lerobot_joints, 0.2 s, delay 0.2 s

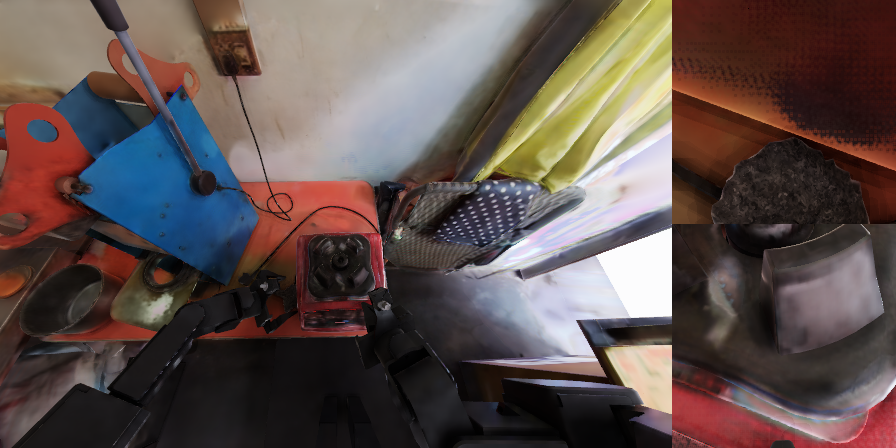R joints 1 27 87 -126 14 -63 58, 287 -33 926, 69 32 -66, 39 -92 -3, 0. L joints -15 -31 -16 91 2 -44 -7, 345 160 770, 34 -70 -63, -90 -44 -1, 99. Torso joints 21. Base. Camera 219 26 1382, 50 0 -86, 0 -100 0
{"right_j1.pos": 0.9, "right_j2.pos": 27.0, "right_j3.pos": 86.8, "right_j4.pos": -126.1, "right_j5.pos": 13.7, "right_j6.pos": -63.2, "right_j7.pos": 57.8, "right_grip.pos": 0, "left_j1.pos": -15.1, "left_j2.pos": -30.8, "left_j3.pos": -15.8, "left_j4.pos": 91.2, "left_j5.pos": 2.4, "left_j6.pos": -44.3, "left_j7.pos": -7.4, "left_grip.pos": 99, "t1.pos": 21.1, "forward.pos": 0.0, "left.pos": 0.0, "turn_left.pos": 0.0}

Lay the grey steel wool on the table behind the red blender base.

{"right_j1.pos": 0.7, "right_j2.pos": 28.3, "right_j3.pos": 86.8, "right_j4.pos": -125.2, "right_j5.pos": 13.3, "right_j6.pos": -62.8, "right_j7.pos": 58.1, "right_grip.pos": 0, "left_j1.pos": -15.1, "left_j2.pos": -30.4, "left_j3.pos": -16.0, "left_j4.pos": 90.6, "left_j5.pos": 2.2, "left_j6.pos": -44.3, "left_j7.pos": -7.4, "left_grip.pos": 100, "t1.pos": 21.1, "forward.pos": 0.0, "left.pos": 0.0, "turn_left.pos": 0.0}
